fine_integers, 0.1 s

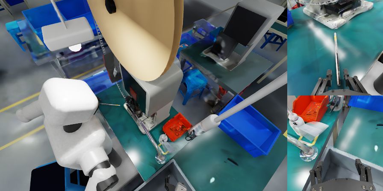R 257 -434 152, 75 31 -59, 39 -92 1, 72. L 159 359 30, 67 -62 -41, -68 -73 0, 26. Camera 109 -334 1049, 32 43 -84, 80 -60 0
25652,-43388,15229,-26019,-5414,-13314,7240,15875,35934,2980,21819,-8652,14130,2592

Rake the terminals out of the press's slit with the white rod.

25652,-43388,15229,-26019,-5414,-13314,7240,15661,35919,2528,21831,-8657,14063,2586
